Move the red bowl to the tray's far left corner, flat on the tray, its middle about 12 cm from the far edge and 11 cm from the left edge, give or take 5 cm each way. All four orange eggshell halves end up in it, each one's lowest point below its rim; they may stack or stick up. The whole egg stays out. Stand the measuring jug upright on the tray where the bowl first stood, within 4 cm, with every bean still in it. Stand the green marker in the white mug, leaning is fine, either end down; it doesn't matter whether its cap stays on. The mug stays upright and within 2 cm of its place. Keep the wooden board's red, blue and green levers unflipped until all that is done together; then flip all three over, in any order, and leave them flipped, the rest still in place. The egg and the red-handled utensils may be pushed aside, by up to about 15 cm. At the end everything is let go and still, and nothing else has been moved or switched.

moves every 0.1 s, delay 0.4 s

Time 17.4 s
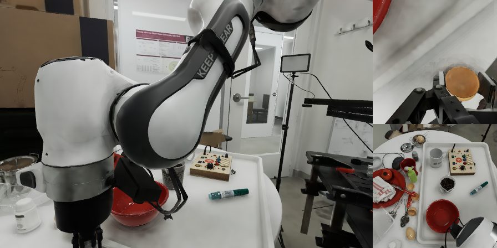C511 R462579311500600500552500415043e551444346

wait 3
R497489498
R495477497
R496464506500501500490
R498456515
R506451537500503498490
R512450555500505498490
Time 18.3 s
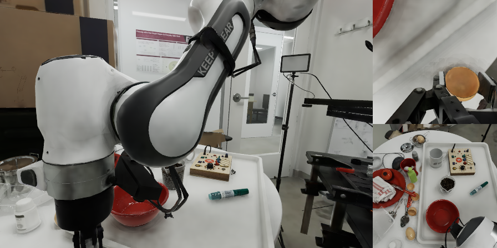C511 R461578311500600500552500414043e551443346

R518459572500506498490
R521470581500506498490
R522490578500506497490
R520506570500506497490
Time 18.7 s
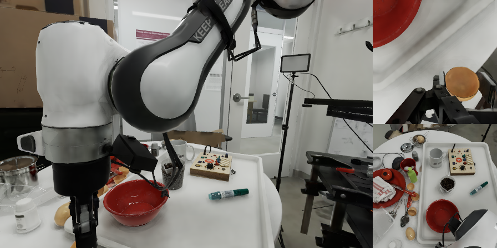C511 R459566317498600500549500413043e554436349

R515522549499504498490
R509532531
R501538511
R496543499
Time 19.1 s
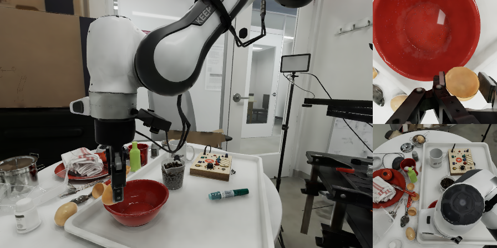C511 R463558343499600500542501409043e561428358

R492541494
R489538495
R486527497
R485518499
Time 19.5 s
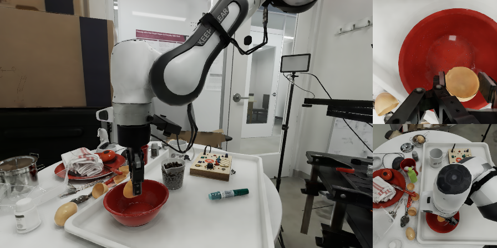C511 R469564355501600500539500408042e563429363

R485511500502498502490
R486508501502498502490
R487508501502498502490
R489508500
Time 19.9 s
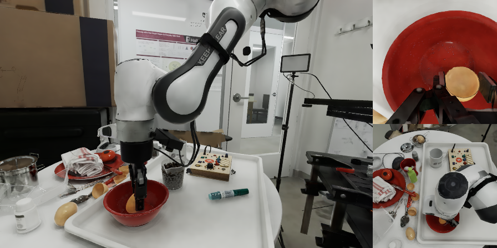C511 R470573354502600498538498408042e561434364

R492507500
R495504501
R498501501
hold
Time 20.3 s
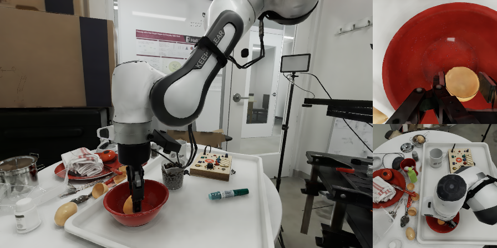C511 R468574354501600499539499408042e560436363

R501498500
R501498500
R502498500
R502498500
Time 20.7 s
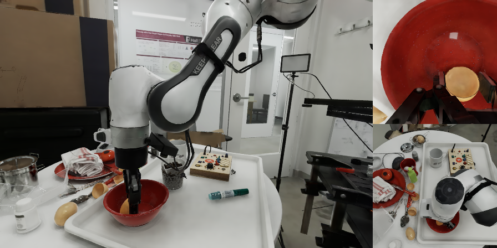C511 R466576354500600500540500408042e559439363

R502498500
R502498500
R502498500
R502498500
R502498500500500499514
R502498500500500499509
R502487500500500499509
R502477500
R511470502
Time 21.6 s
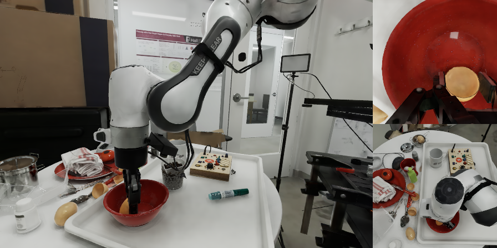C511 R466576354500600500540500408042e559439363

R521468504
R530473505500501495500
R535479506500502492500
R546481508502504485500
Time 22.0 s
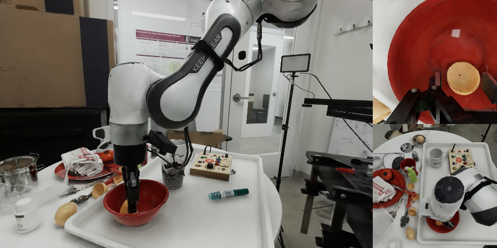C511 R465573354499600501540501408051e559437363

R554481510503505479500
R569478515505507474500
R580476520507507471500
R584477522508508470500
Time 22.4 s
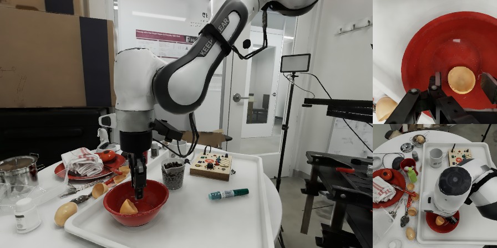C511 R468567357500600502540502408051e562431363

R585479523509508470500
R570484517508507474500
R555489510506505478500
R543494504503504485500
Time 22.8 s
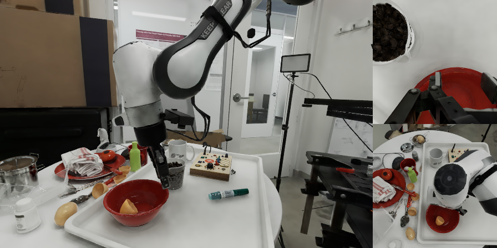C511 R488562364526596509534500406051e565424362

R537498502501503490500
R536507502499502494500
R539515503499502496500
R534519502
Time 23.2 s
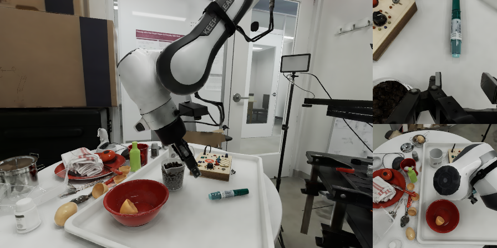C511 R508558372550585516529501404051e566421361

R528522501
R518515499
R510509498
R504504497
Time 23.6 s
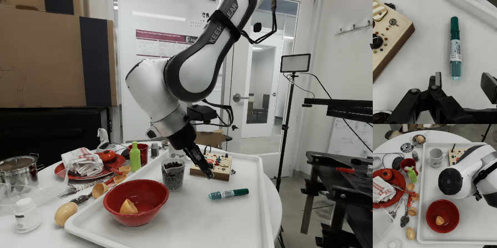C511 R518561375555582517527501404051e566421361

R501502497
R501502497
R501502498
R501501498
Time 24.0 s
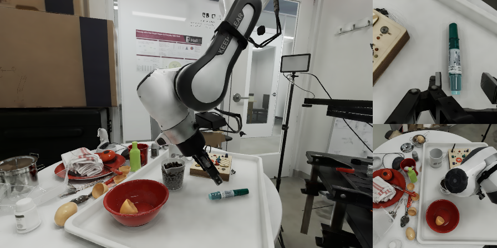C511 R523565375556581516526501404051e567421362

hold
hold
hold
hold
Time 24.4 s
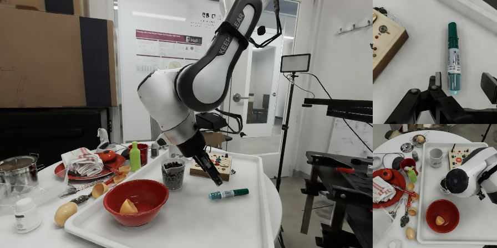C511 R523565375556582516526501404051e567421362

hold
hold
hold
R507511502500499500500
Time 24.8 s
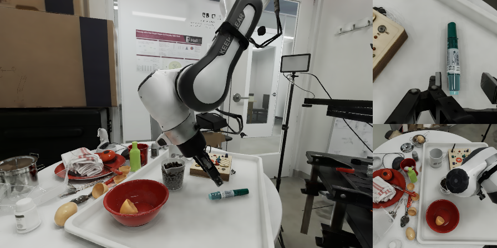C511 R524566375556582515526500404051e567421362

R513522505500498500500
R517529506
R518533507
R517532506
R515530506
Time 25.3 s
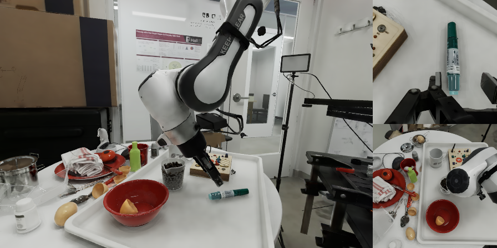C511 R524566375555582516527500404051e567421362

R510522504
R505514503
R501508502
R499505503
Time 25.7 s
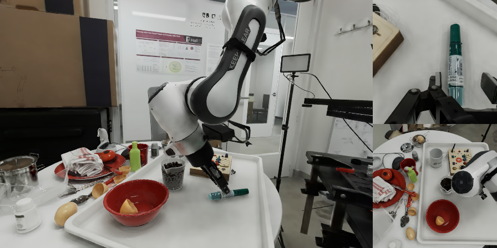C511 R530574376555582516529499404051e566424364

R499504503
R499504503
R499504502
R498503501
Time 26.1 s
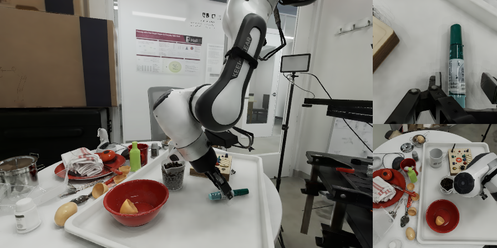C511 R532577376555582516529499404051e566426365

R498502500
R497501500
R497500500
R498500501
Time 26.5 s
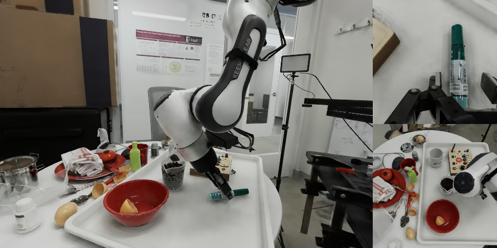C511 R532578377555582516528500404051e566426365

hold
hold
hold
hold
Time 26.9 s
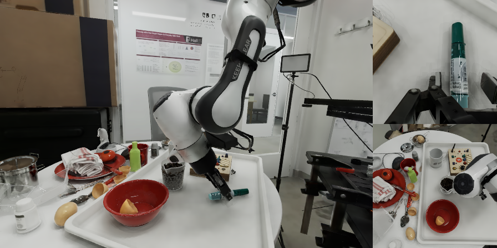C511 R531578377555582516528500404051e565426365

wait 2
R501499499499500499460
R501499499499500499460
R501499499499500499460
R501499499499500499460
R501499499499500499470
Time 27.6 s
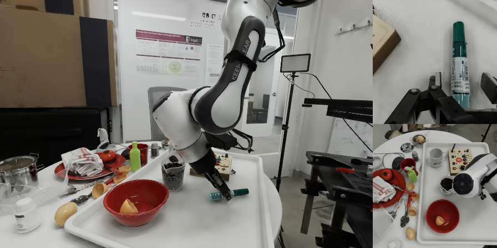C511 R531578377555582516528500404050e565427365

R501499499499500499478
R500499499499500500478
R500499499499500500478
hold
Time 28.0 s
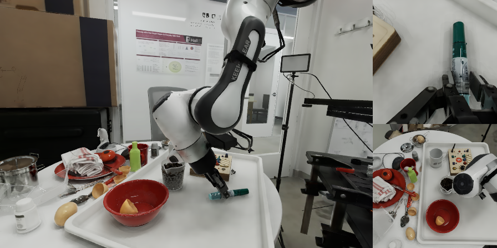C511 R531578377555582516528500404022e565427365

R500486499
R500472499
R497459504
R495449509
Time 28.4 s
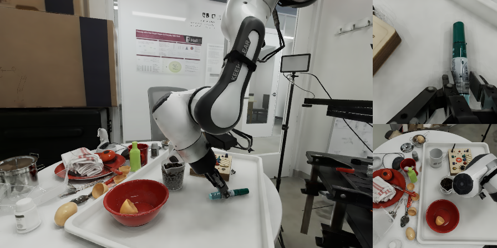C511 R532578377555582517528500404022e565427365

R494453514500501502490
R495461515500502503490
R495469518501507510490
R493474520502511516490
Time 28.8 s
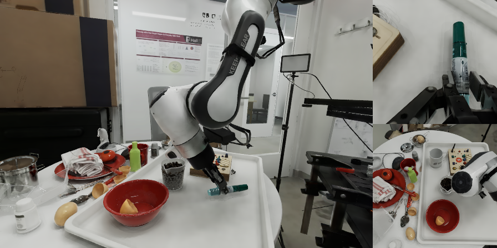C511 R530573378556581516528500404022e566424364

R484472533502518524490
R477468543502523531490
R470463555501528534490
R467460561499530536490
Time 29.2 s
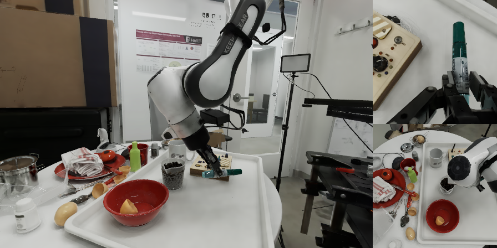C511 R526563383553584515526502403022e571418364

R467462558498529533490
R468465552498526530490
R467468548504523527490
R464469548511522526490
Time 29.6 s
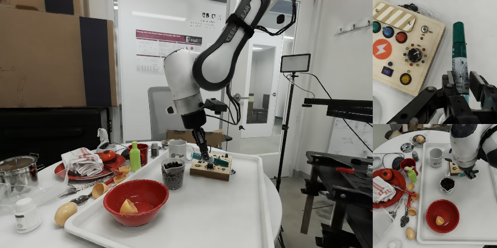C511 R516555398529596506503506400022e580411368

R460468552516525527490
R459465557518527528490
R461466557519527530490
R462466556518526531490
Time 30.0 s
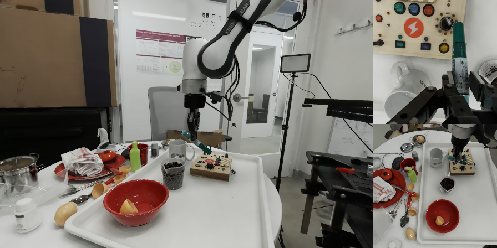C511 R506546417500600503475503403022e588408373

R469473543515522529490
R473481533511518526490
R479489521508512520490
R483493516505508514490
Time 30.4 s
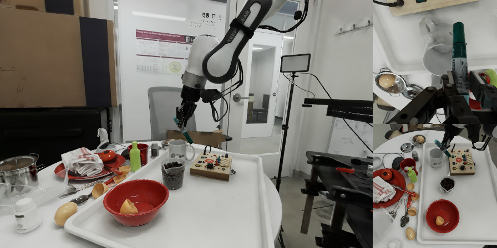C511 R494537435475594524448508415022e586408371

R485496516503504509490
R485497519502503507490
R490503515501502505490
R495511509500502505490
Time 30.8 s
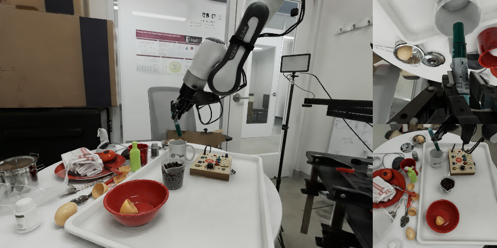C511 R487531445461583540433503426022e578411366

R498511504500501504490
R498507502500501505490
R497501503500501505490
R497497503500501504490
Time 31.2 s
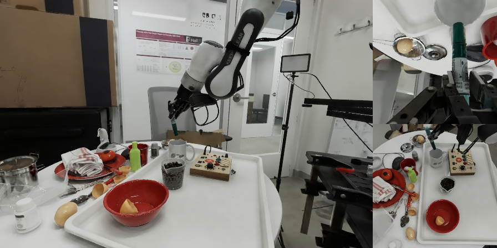C511 R484531449459581542431503427022e575414366

R497495503501501504490
R498495503500501504490
R499497502500501503490
hold
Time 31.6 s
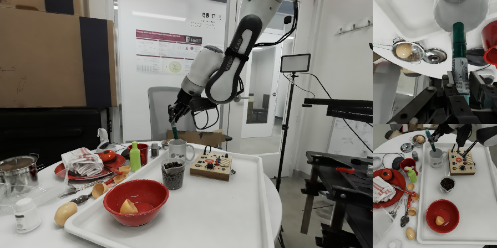C511 R484535449459581542431502427022e574416367

hold
hold
hold
hold
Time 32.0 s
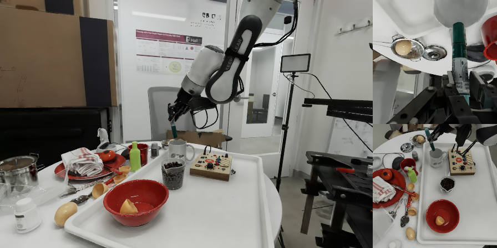C511 R484534450457580542431501428022e574417368

hold
R503513497
R506526494
R509540491
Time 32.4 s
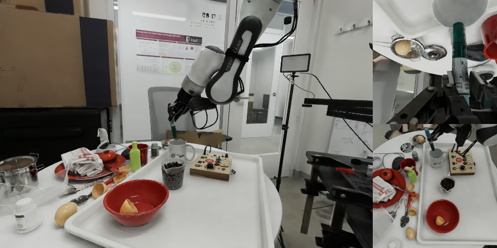C511 R484534450456579542431500428022e574417368

R510549487
R509547487
R508541488
R507532491
R506526494
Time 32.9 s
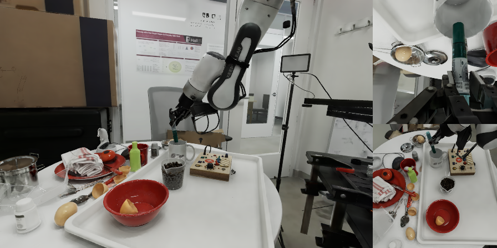C511 R486541449456579542431500428022e571421368

R503515497
R501507499
hold
R498499501
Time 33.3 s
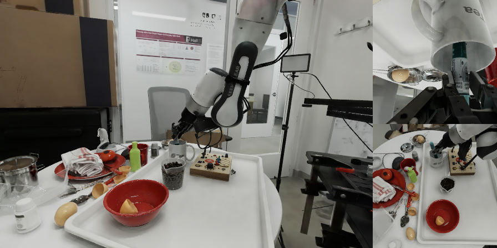C511 R488554445456580542431500428022e566428367

R498499501
R498499500
hold
hold
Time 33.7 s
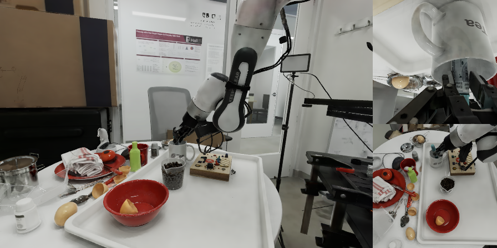C511 R489557445456580542431500428022e564431367

hold
hold
hold
hold
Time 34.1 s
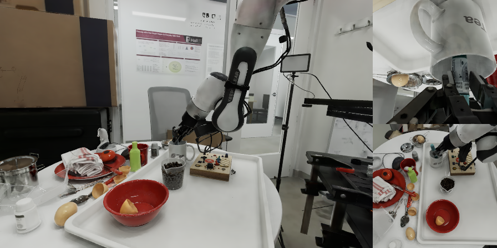C511 R489556445456579542431500428022e564431366

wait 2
R500501500500500500514
R500501500500500500512
R507489493500500500512
R513477487500500500506
R517469476
R521464464
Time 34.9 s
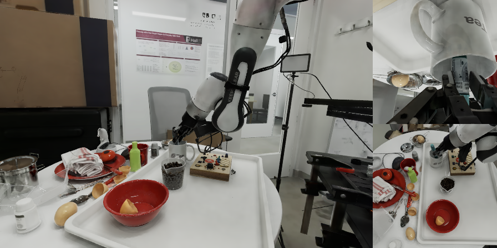C511 R489557445456579542431500428022e564431366

R520470463495504500500
R518479465491508500500
R517486466482518499500
R516491466474525498500
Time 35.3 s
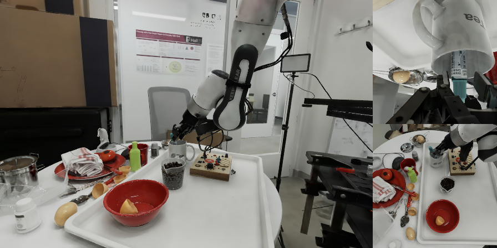C511 R490553443456579543431501428034e564428364

R512491459469534497500
R510489455466539496500
R508490451467543494500
R505492448468544492500
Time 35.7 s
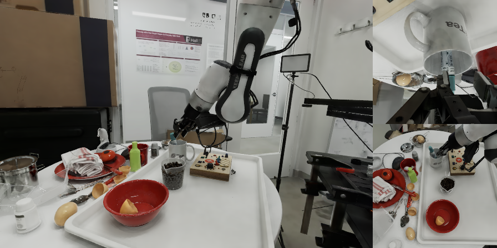C511 R492549437458581542426496433034e565421359

R503495453471544490500
R502497459474543488500
R502498470481536488500
R500499478486529490500
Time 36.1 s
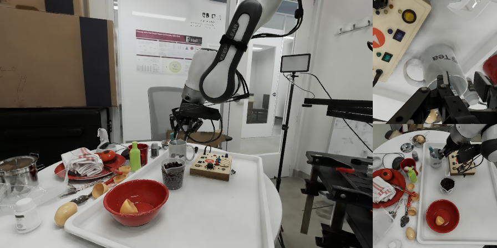C511 R494549424478594524404483478034e573412360

R500503482491518493500
R500507482495510495500
R501512485497504497500
R502515488498502498500
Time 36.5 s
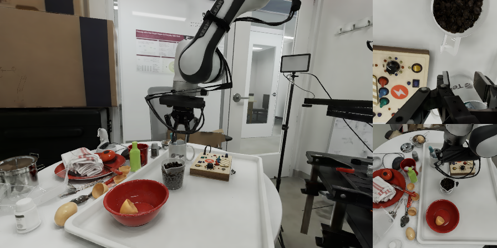C511 R494548413495600505403494523034e573410357

R502511493
R502506497
hold
hold
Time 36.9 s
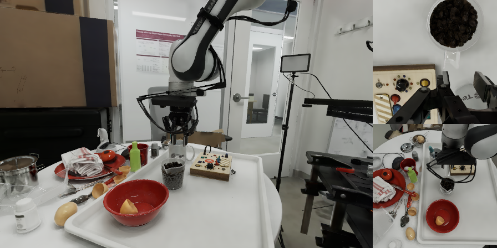C511 R494550408499600501406499535034e571412356

R499498500
hold
hold
hold
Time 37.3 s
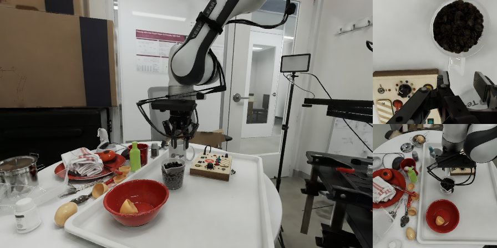C511 R495553407500600500406500535034e570413357

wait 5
R500512498500498500522
R500524497500497500522
R499533497500497500519
R498538499500498500510
R496538500
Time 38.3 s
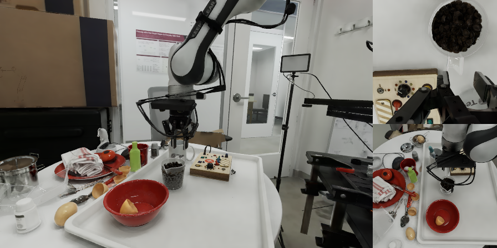C511 R494552407500600500406500535035e570413357

R494535502
R493524502
R493514502
R493507502
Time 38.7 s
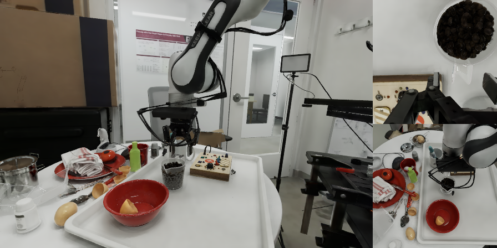C511 R496560406502600499406502535056e567417358

R494503501
R495502501
R497502501
R498503501
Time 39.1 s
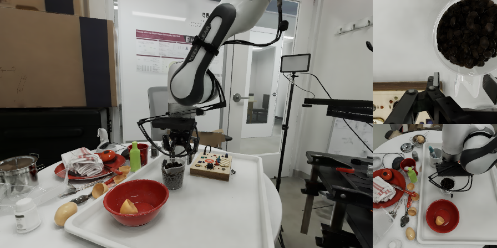C511 R496567406502600499406502535056e565421359

R500502501
hold
hold
hold
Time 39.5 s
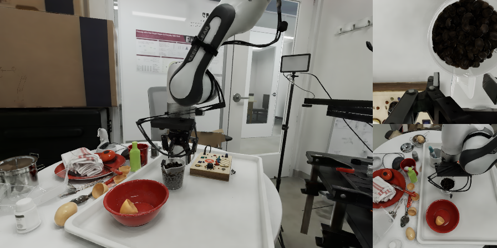C511 R494567406501600500406501534056e564422359

hold
hold
R500500499500500500460
R500500499500500500460
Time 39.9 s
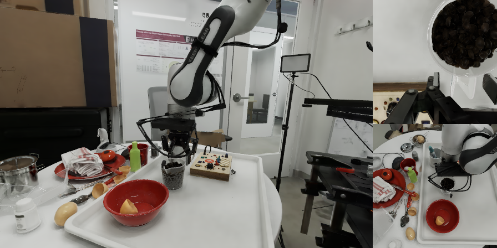C511 R494567406501600500406501534056e565422359

R500500500500500500460
R500500500500500500460
R500500500500500500466
R500500500500500500474
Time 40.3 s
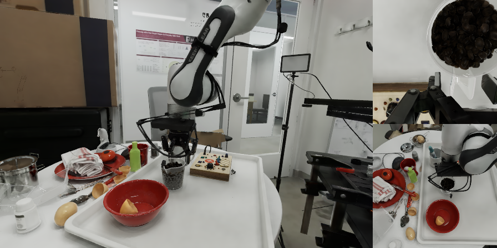C511 R494567406500600499406501533048e565422359

R500500500500500500474
R500488500500500500474
R500477500
R503464493
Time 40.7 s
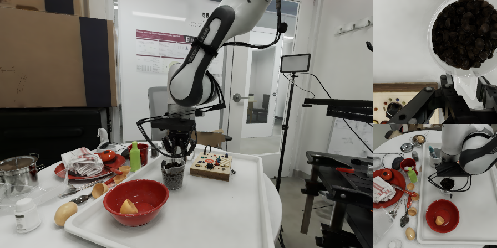C511 R494567406500600499406501533026e565422359

R507453486
R517446466
R526442448
R535445430
R542450420500501497490
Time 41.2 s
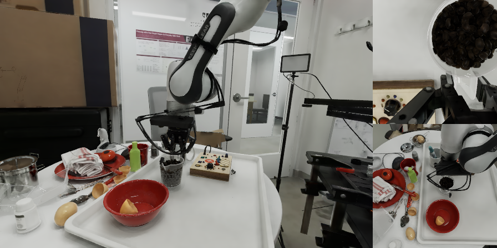C511 R492564407499600500406499533025e566420358

R547465415500501497490
R549478415501502498490
R546497427502502498490
R542510438502502499490
